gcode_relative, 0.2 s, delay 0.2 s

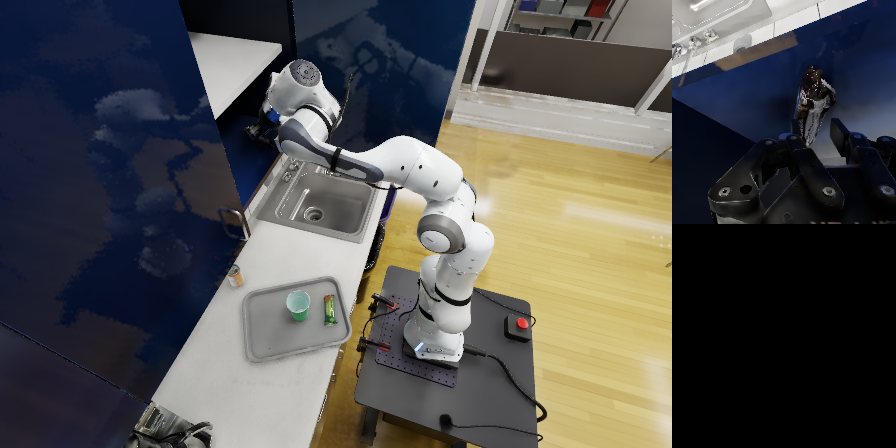R 652 -172 681, 60 -27 -75, 39 92 -1, 36. Camera 163 588 1287, 20 -61 -76, -95 -30 0

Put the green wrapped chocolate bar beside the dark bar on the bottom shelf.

G91 G1 X-50.6 Y23.1 Z-0.7 A-0.1 B0.2 C0.4 S35.9
